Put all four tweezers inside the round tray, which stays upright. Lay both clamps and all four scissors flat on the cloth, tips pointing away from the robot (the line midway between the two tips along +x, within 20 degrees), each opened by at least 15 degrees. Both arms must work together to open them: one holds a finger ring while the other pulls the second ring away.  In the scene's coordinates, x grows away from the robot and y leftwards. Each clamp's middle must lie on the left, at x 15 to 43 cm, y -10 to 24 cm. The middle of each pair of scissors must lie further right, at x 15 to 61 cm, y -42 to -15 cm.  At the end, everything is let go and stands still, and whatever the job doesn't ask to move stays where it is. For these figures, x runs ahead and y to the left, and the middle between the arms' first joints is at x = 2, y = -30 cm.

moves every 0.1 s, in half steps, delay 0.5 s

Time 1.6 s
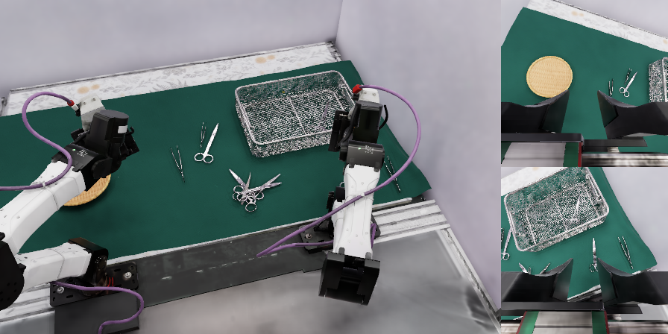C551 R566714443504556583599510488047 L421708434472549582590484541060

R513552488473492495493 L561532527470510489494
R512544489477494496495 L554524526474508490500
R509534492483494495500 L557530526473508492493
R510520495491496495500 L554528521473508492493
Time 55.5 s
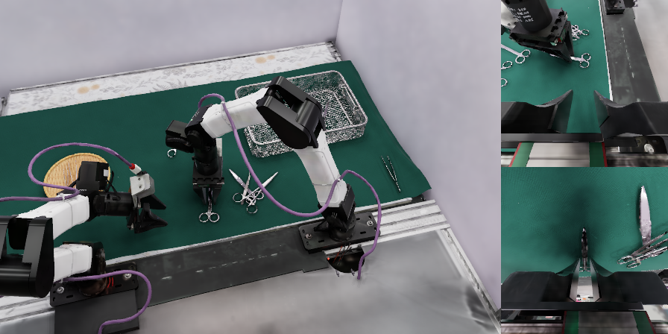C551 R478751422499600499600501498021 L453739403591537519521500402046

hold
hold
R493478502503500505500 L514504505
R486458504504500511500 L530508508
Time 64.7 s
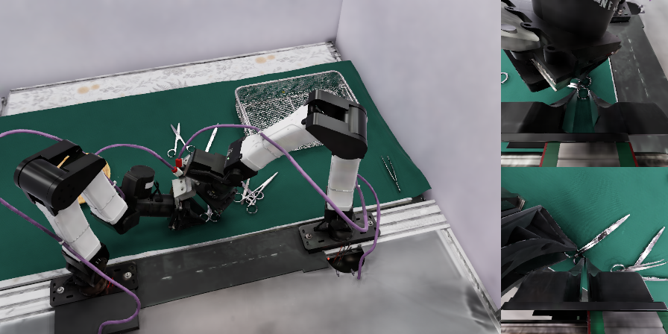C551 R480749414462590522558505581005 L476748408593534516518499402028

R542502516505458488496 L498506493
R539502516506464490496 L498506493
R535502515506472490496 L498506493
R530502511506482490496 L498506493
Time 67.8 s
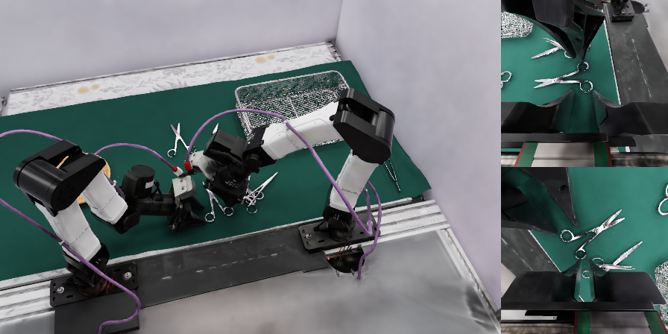C551 R488742417455589508521502598014 L475748409592535518519500402043

R476460519504544514500 L504398525526500483500
R474458520504548514500 L486392519516496488500
R479458524504554514500 L474402517508484494500
R483460525504558514500 L470428516499472502500
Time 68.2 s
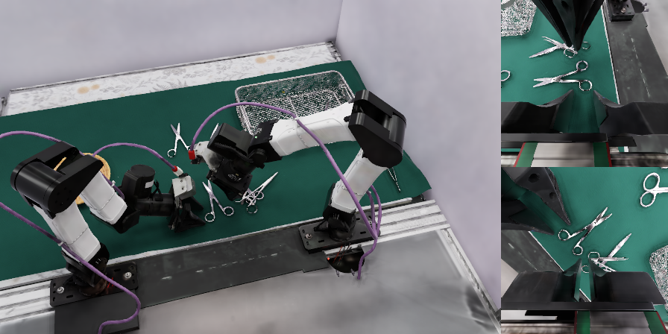C551 R490739419455588515534501594014 L475748409592535518520500402043

R489464525505560512505 L460466510484466510500
R493466526504560511505 L448482513474458514500
R493468526504560511505 L443474516474456512500
R493470526504562511500 L442466521478454510500
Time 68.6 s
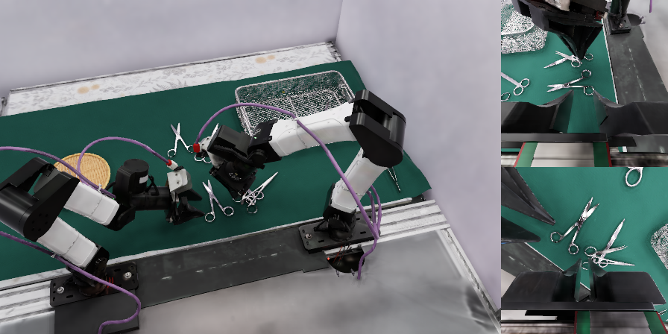C551 R493738421462589525554499584014 L474737411593529524522508403043

R496474526504562511500 L439466521478452510500
R499476528503562508500 L437468520478452510500
R502478528503562508500 L439466518479452508500
R502478528502562507500 L439462518481452507500
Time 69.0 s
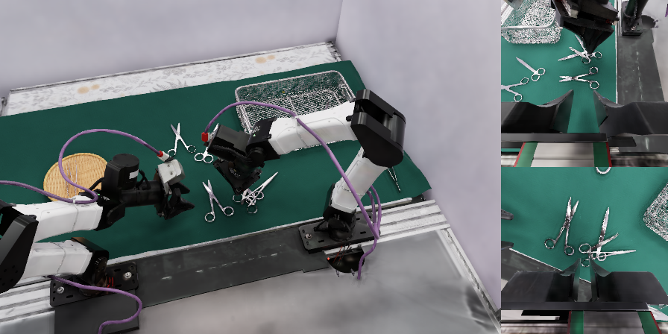C551 R496737423471589535575499567018 L467732412585537536537506407043

R503480530502564507500 L442460518483452507500
R506480529503564505500 L443458516485450505500
R506482529503564505500 L443456516486450507500
R509482529503564505500 L443454516488450505500
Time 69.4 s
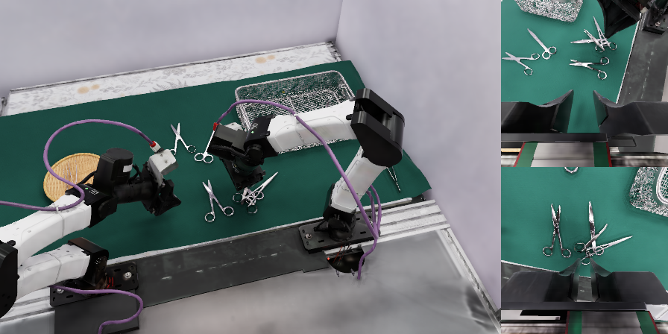C551 R500735424481589541590499544019 L458731413571550549556500417043

R509482529505564507505 L446454516488448505500
R510484528505562507505 L447456515488448505500
R512484526503562505505 L443458511488448505500
R512484526503562505500 L435456507489448504500
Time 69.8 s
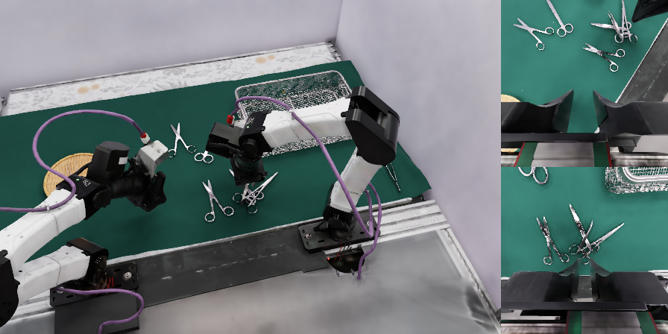C551 R503735426494590544599499517019 L448730414554563556573497432043

R509484526503558505500 L426452499492450501500
R506484524505552504500 L423450491494454498500
R504486520505544504500 L428452485495462496500
R504486520502544504500 L432452475497464495500
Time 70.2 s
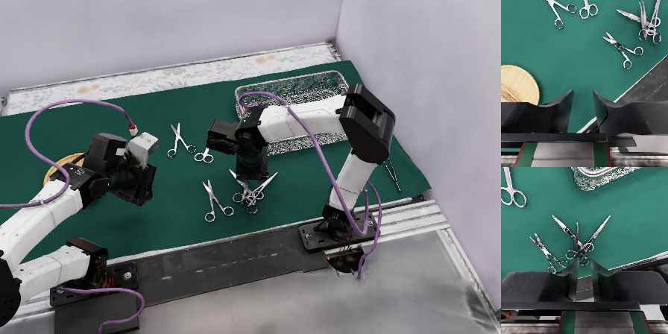C551 R508734427507590543599499487024 L438727414534574558587499450043

R505488518502544504500 L438452467497468495500
R503488518502542504500 L448454468500472494500
R502490515500540506500 L452464466498472493500
R502490513500540506500 L457474465497470495500
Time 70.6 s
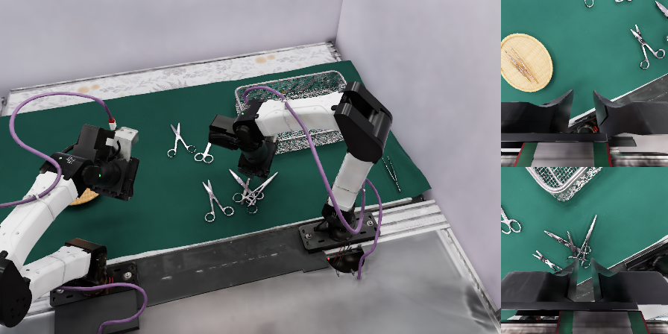C551 R511734429517590540592500461025 L426724411515581557596501473043

R498490511499534504500 L455502466498474493500
R491490508498524506500 L460520470502482494500
R486490504498516506500 L472526483508492494500
R486492504498510506500 L488542495508502494500
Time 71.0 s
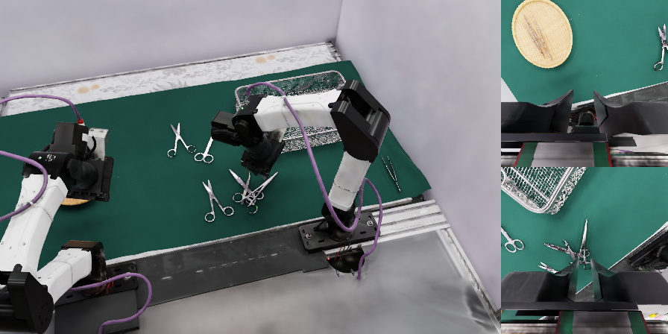C551 R514733431525590536582500443025 L413720404502585552600501494043

R486492504498508506500 L501542508511510494500
R486492504498506506500 L504540520512510495500
R486492504497506503500 L500530530518508497500
R486492504497504503500 L497520537523506499500
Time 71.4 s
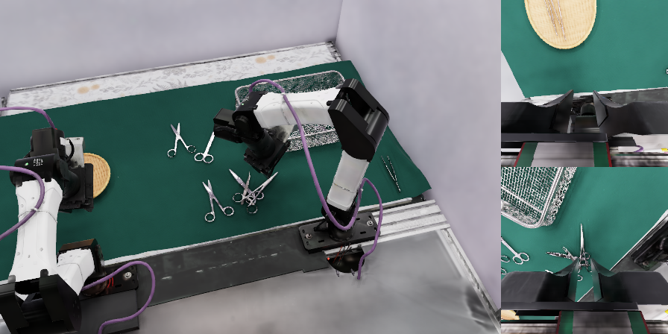C551 R516733432529590533573501432025 L404721396493588546599501513043

R490496502 L496510541524504500500
R500500500499504502500 L496506541524504500500
L498504541523504499500
L498506541523504499500
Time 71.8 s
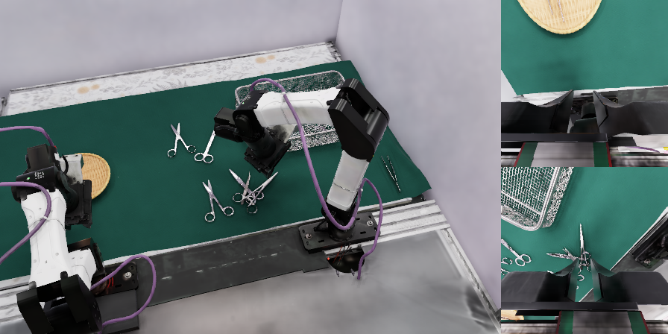C551 R516733432529590532571502429025 L404730391495591541599500512043

R503500500500504500500 L498508538521502497500
L498508538523502499500
L498502538523502499500
L500496540521502500500
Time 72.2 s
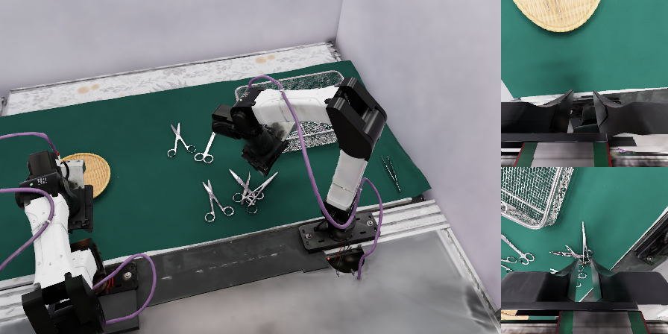C551 R514732433529591531569502428025 L403733391495591542599500511043

L500490540521502500500
L500490540520502499500
L498490538520502499500
L500490537520502499500
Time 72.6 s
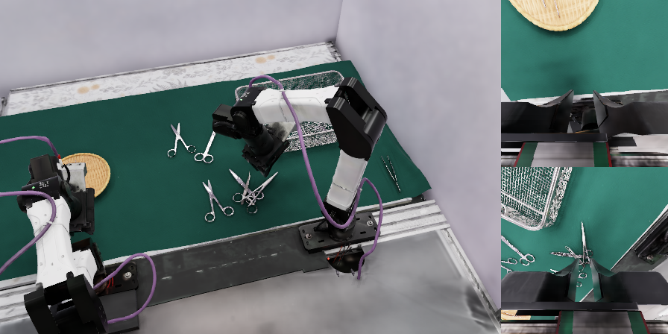C551 R514732432529591530568502427025 L403736391495590542599500511043

L499490534518500497500
L500492527514500499500
L498494520511500499500
L499496510
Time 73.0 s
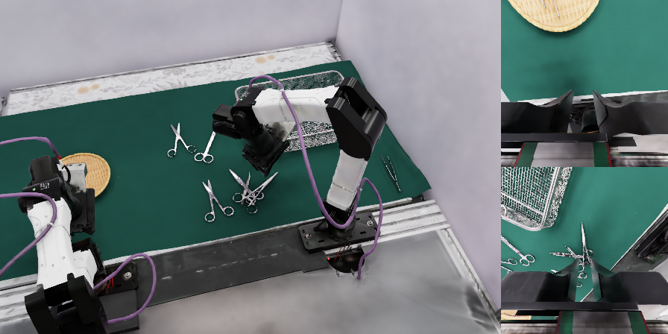C551 R515732432529591530568502427025 L403737391495590543599500511043

L499498504
hold
hold
hold
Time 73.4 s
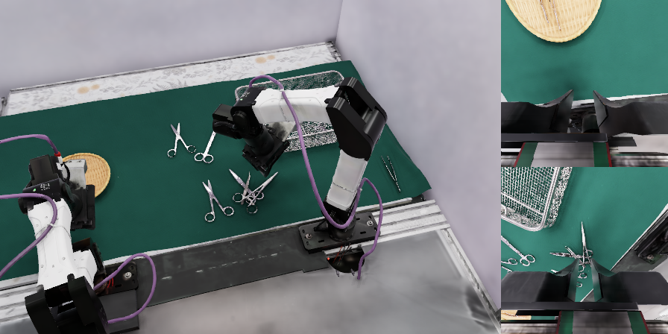C551 R515732433529591530568502426025 L403736395496587549600499510043

hold
hold
hold
hold
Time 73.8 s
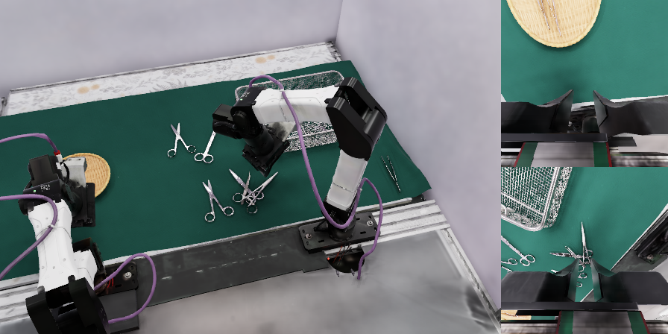C551 R515732433529591530568502426025 L403735396496586552600499509043

R502516501500496500500
R503532503500492500500
R505554507500486500500
R505566507500482500500
R498564511502480501500
R491546511503482503500
R489540512503486503500
R491536511504490501500
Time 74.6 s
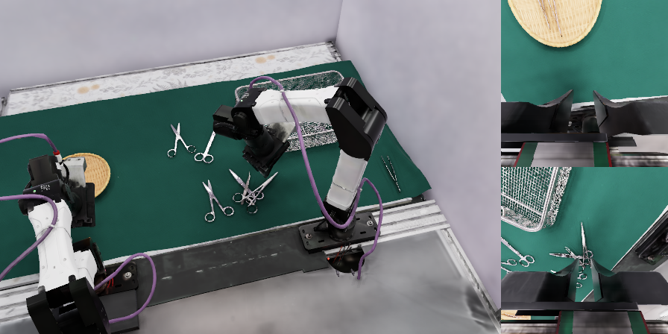C551 R515734432529591530568502427025 L403735396496586552600499509043

R495538509503492500500
R499534507501494498500
R499530507503494500500
R499528507503494500500
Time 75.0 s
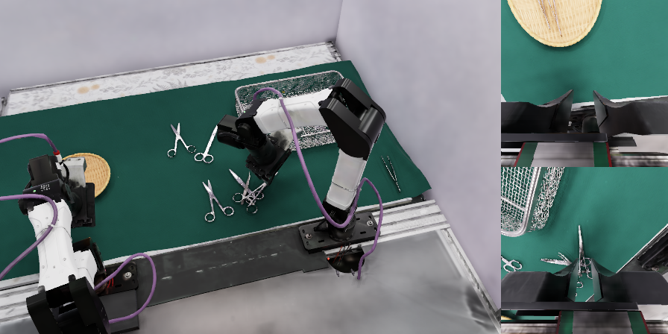C551 R516741432528591530572501430025 L403735396496586551600499509043

R499528504501494498500
R502526504503494497500
R502524504503494497500
R503520503503494497500
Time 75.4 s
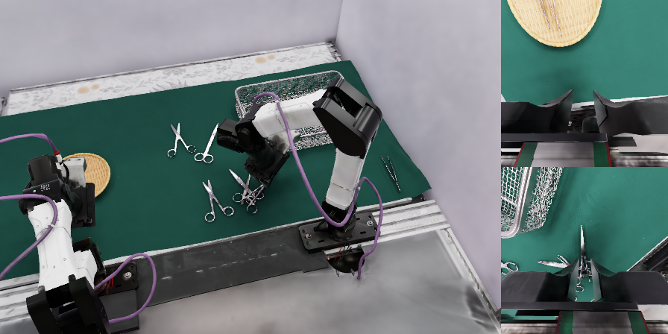C551 R516745433527591531573502431025 L403735396496586551600499509043

R502514504503494497500
R502512504503494497500
R503510503503494497500
R503510503503494497500
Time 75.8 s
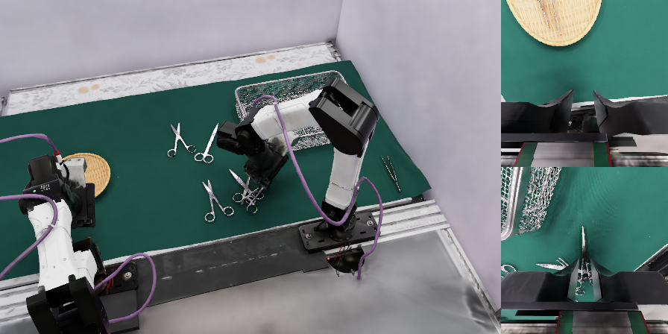C551 R515748433527591531573502431025 L403735396496586551600499509043

R503510503503494497500
R503508503503494497500
R505506504
R505504504
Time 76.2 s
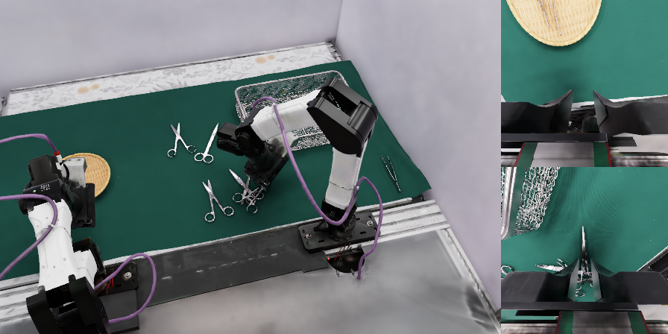C551 R515749433527591531573502431025 L403735396496586551600499509043

R506504502
R506504502
R506504502
R507504504503500497474
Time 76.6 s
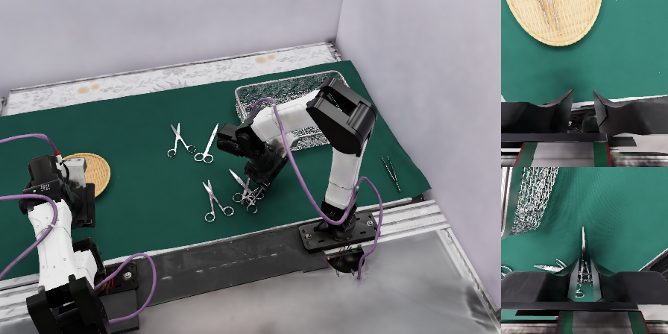C551 R515749433526591531573502432025 L403735396496586551600499509043

R507504504503500497474
R506504502501500498484
R503504503501500498490
R504504501501500498490
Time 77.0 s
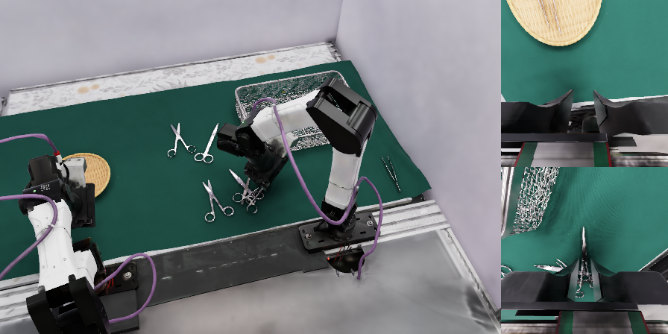C551 R515749433526591531574502433025 L403735396496586551600499510043

R504504501501500498490
R504504501
R504504501
R503504500
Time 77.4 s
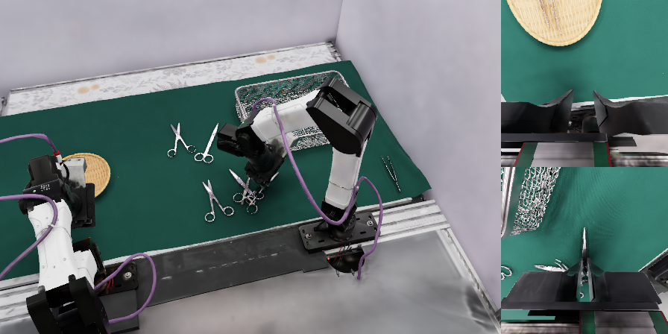C551 R516749433527591531574502433010 L403735396496586551600499510043

R503504500
R486484509508500509490
R472464520514500520490
R461434527519500530490
R451404531522500535490
R459414525517500529490
R467436519513500519490
R482462511506500511490
R490476505503500505490
R489476506503500505490
R489476506503500505490
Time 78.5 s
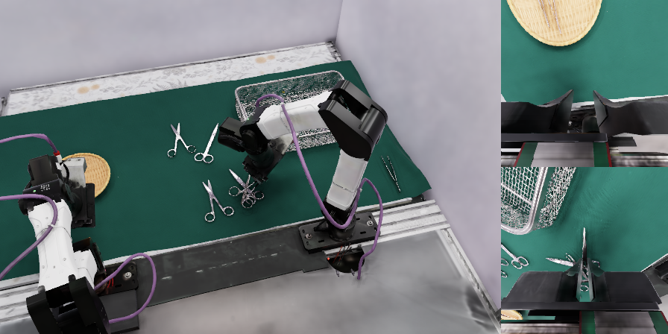C551 R512744436517591537573514433010 L403735396496586551600499510043

R472476505503494505490
R455480503503486503490
R432488499501476498490
R416500493501468493490
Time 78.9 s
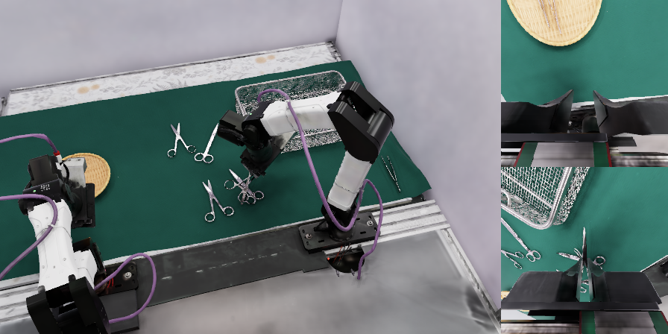C551 R510740437513591540573518434010 L403735396496586551600499510043

R420510491499468489490
R420512491499468489490
R417508494499466489490
R417508494501466490490
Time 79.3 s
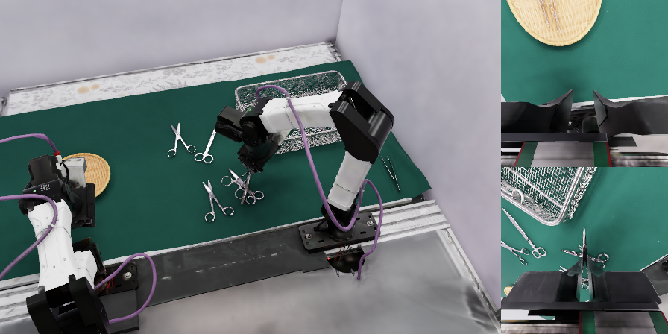C551 R506737438511590541574521436010 L403735396496586551600499510043

R414510491501464487490
R416512490501464487490
R417510491501466487490
R416512490503464487490
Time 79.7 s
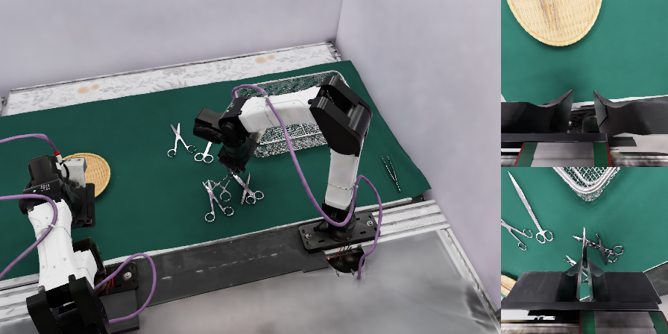C551 R493737437507590542584518448010 L403735396496586551600499510043

R417512488503464487490
R420512488503464487490
R417514488503462487490
R419514490505462486490
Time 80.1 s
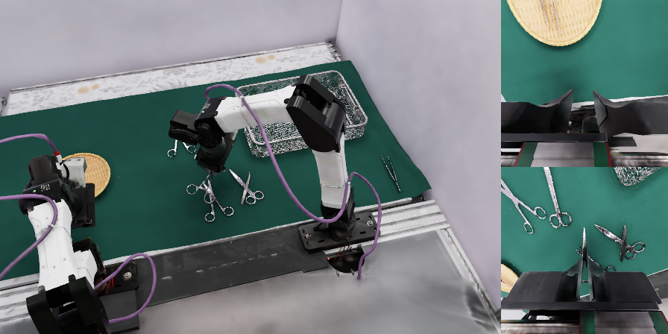C551 R479737437503590544592515463010 L403735396496586551600499510043

R420514488505464486490
R418516487505462486490
R420518485506462484490
R424518486506464484490
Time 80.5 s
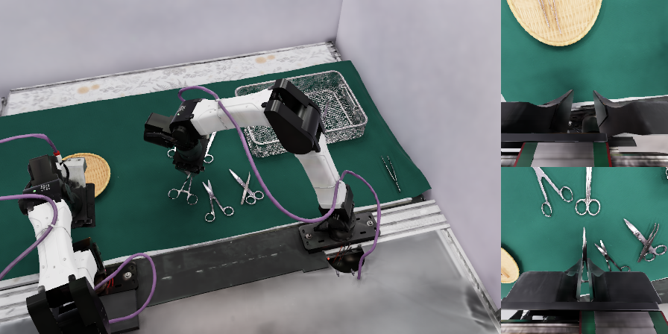C551 R465737436498589545597513480010 L403735396496586551600499510043

R430524489506462484490
R441530488506464484490
R460530491505470486490
R475538492504480490490
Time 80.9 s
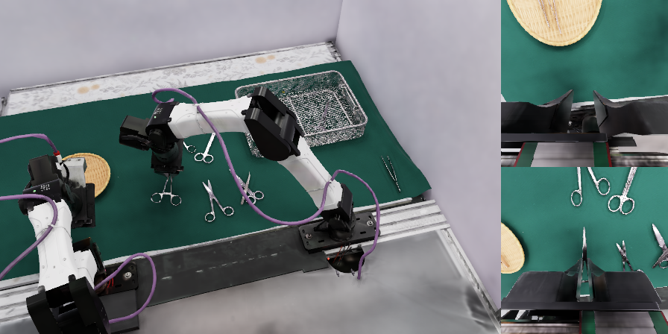C551 R450737435493588547599510497010 L403735396496586551600499510043

R485542492502488491490
R488544495502494494490
R486546495
R483542495
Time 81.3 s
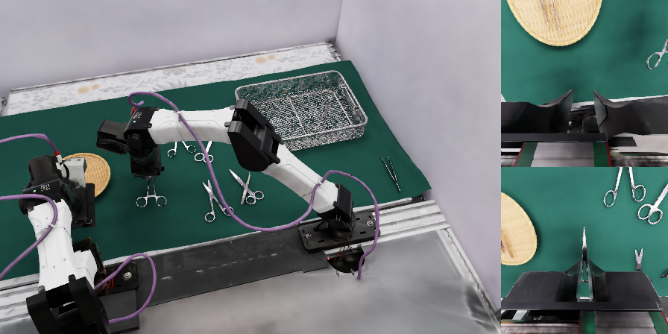C551 R438738434488587548599506514010 L403735396496586551600499510043

R481536494
R480532496
R480530496
R484534497
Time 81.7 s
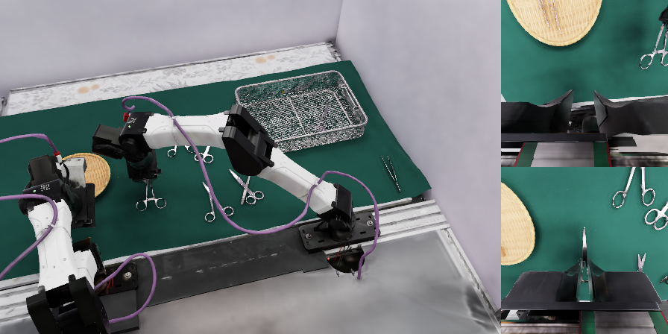C551 R436741434489587547598501520010 L403735396496586551600499510043

R487538497
R491538495
R494538495
R497536495
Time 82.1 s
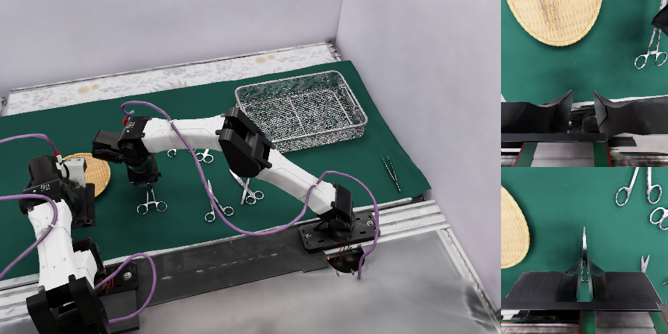C551 R436744433490587547598500520010 L403735396496586551600499510043

R497536495
R497534495
R497534495
R498530493500498497514
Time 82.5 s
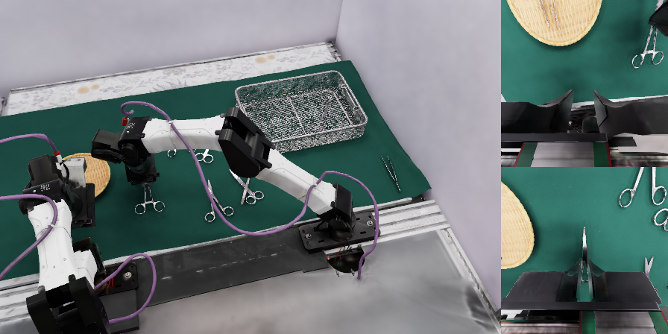C551 R434744434488587548598502520010 L403735396496586551600499510043

R498522496498498499509
R498506499500498500508
R496496502
R499494502
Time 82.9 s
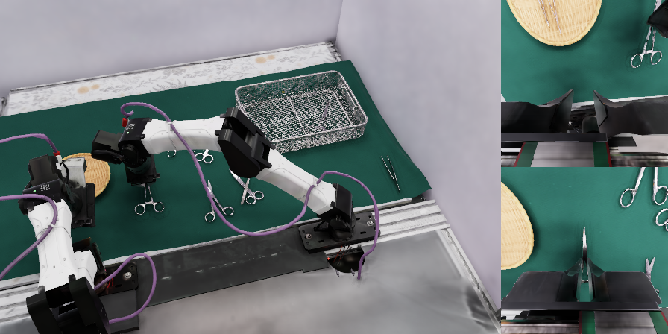C551 R434745434488587548598502521010 L403735396496586551600499510043

R502494501
R502496501
R502496501
R500496500
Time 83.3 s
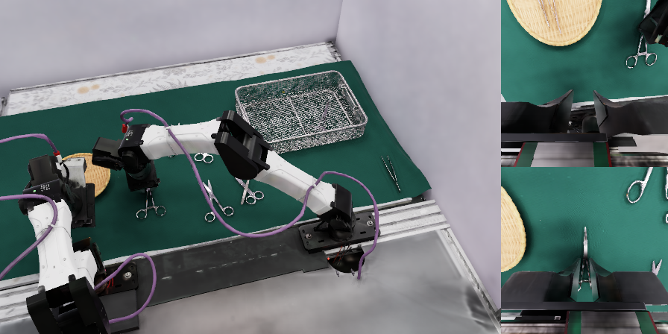C551 R434749433488587548598501522019 L403735396496586551600499510043

R502496501
R502496501
R500496500
R500496500
R500496500
R500496500
R500496500
R500496500
R500496500
R500496500
R500496500
R500496500
hold
R500496500
R500496500
hold
R500496500
hold
R494474500500500506500
R489454501501500511500
R488426495505496518500
R488400489509490526500
R493406483514478526500
R490426481521466524500
R489456477527458521506
R490482475531454516506
R494488476531452519507
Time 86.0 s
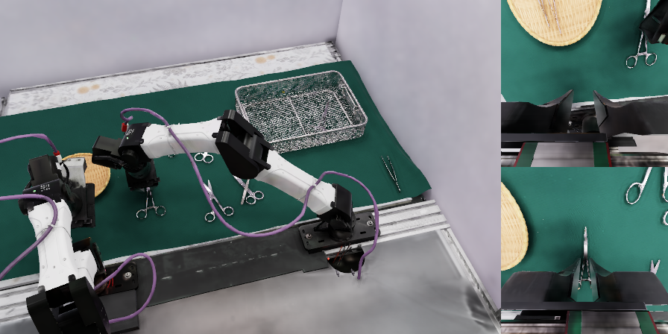C551 R435747433487587548597502522019 L403735396496586551600499510043

R490478478533452523500
R486464480530452529505
R480456480531452535500
R480458477529452536505
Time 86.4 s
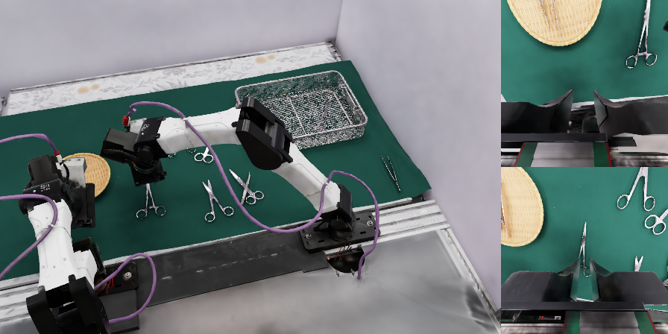C551 R438737429474582551593506537022 L403735396496586551600499510043

R483462474528450535500
R483464471525450538505
R482462466522448538500
R482462463520446541505 L506502511
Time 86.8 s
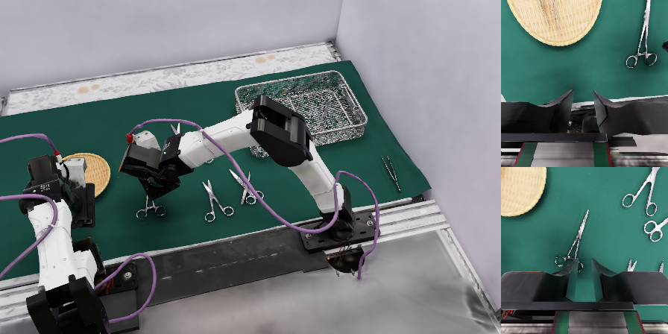C551 R444740424461576552581502558029 L403735396496586551600499510043

R478460459517444544500 L511504521
R472460462514446544500 L527510545
R471458464511448545500 L538512566
R467456471510456540500 L533512566504492501500
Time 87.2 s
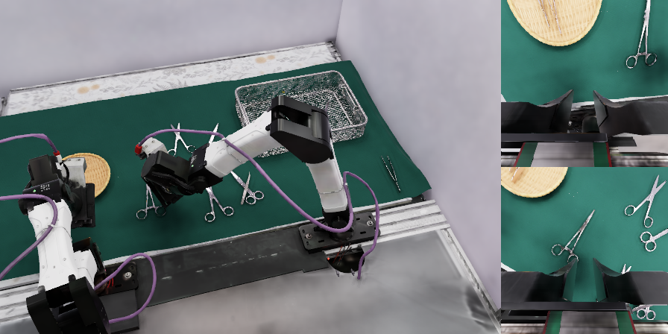C551 R448739422444566550567500575034 L403735396496586551600499510043

R470456471507460538500 L541512563507486501500
R477458475505466537500 L550510558510482501500
R484464476504468535500 L565510557511486502500
R484466478502474528500 L547506544511486499500
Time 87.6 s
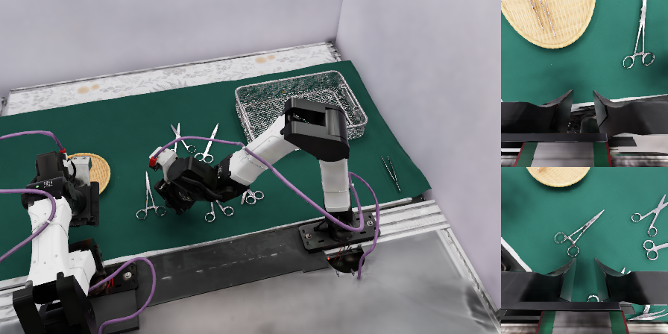C551 R452740418428556540548499588038 L406736398499587549600498506043

R483472480502480525506 L537504530511482499500
R480474483500486524506 L535498520514482499500
R486486482498490520500 L542500513511486499500
R490494484498492517500 L540504509508490499500
